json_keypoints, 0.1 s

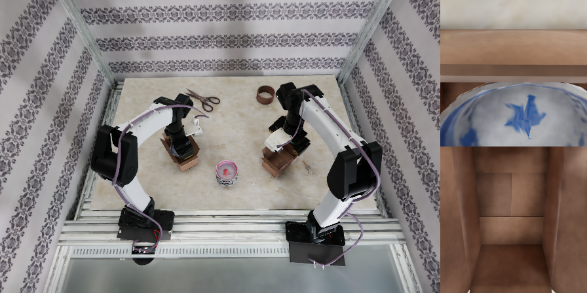R 279 -188 161, -1 -1 -100, 70 71 -1, 84. L 275 212 90, 1 1 -100, -79 -62 -1, 79. Camera -193 -7 925, 50 6 -87, 9 -100 -2
{"right": {"points": [280.5, -186.9, 281.3, 242.8, -224.3, 161.9, 315.8, -150.8, 160.8]}, "left": {"points": [274.7, 210.5, 209.8, 236.5, 181.3, 89.3, 314.3, 242.0, 90.4]}}

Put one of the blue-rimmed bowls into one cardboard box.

{"right": {"points": [280.3, -187.0, 281.3, 242.1, -224.9, 161.9, 316.1, -150.2, 160.7]}, "left": {"points": [272.3, 210.8, 192.1, 239.3, 184.3, 71.7, 307.5, 237.5, 72.4]}}
